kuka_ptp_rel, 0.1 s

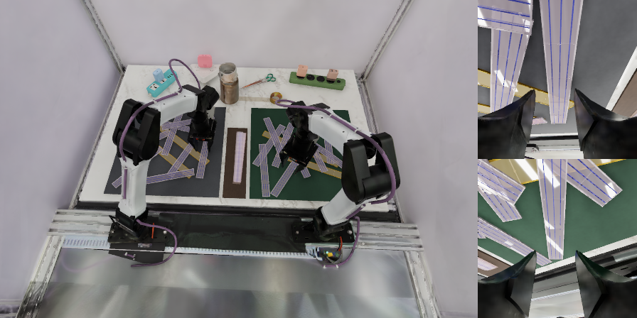R joints 16 90 60 -62 0 52, 217 -209 66, -2 0 -100, -57 -82 1, 45. L joints -28 123 94 -61 0 -22, 324 116 25, -1 0 -100, -11 -99 0, 45. Camera -199 -35 866, 49 1 -87, 1 -100 -1

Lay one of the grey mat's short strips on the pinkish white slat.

R: PTP_REL {A1 0.00, A2 -0.07, A3 0.00, A4 0.00, A5 0.00, A6 0.00}
L: PTP_REL {A1 -0.07, A2 0.05, A3 -0.01, A4 0.09, A5 0.00, A6 -0.07}
L: GRIP(44.7)
